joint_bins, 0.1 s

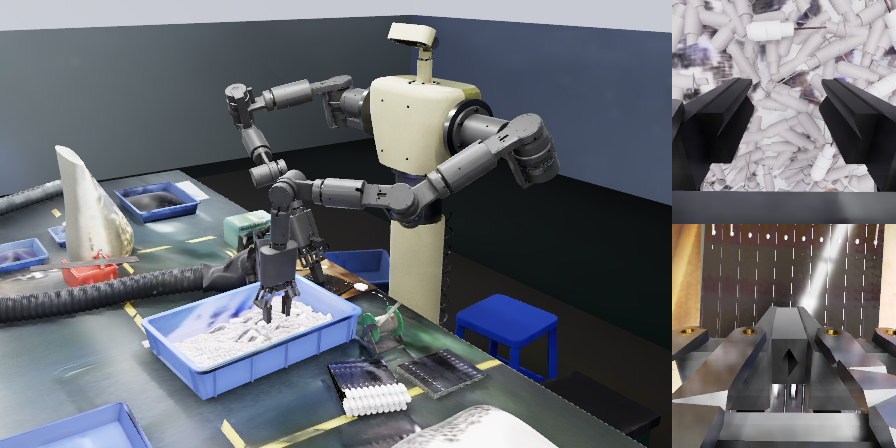R joints -14 67 -19 -97 88 49 -38, 253 -146 32, -13 36 -92, 94 35 1, 0. L joints -145 -112 151 -40 -43 82 33, 503 45 64, -2 -15 -99, -100 -6 3, 44. Camera 1243 1419 878, -52 -78 -34, -83 56 0

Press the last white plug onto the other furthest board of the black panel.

128 128 128 128 128 128 128 0 132 128 132 118 124 131 155 151
